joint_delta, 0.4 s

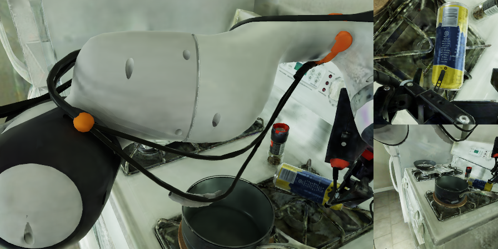R joints -9 48 -28 -56 49 92 26, 740 -181 133, 15 46 -88, 85 39 35, 88. Camera 216 -362 594, 51 63 -58, 78 -63 0

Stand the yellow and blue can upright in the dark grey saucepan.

R460555510589515475543500
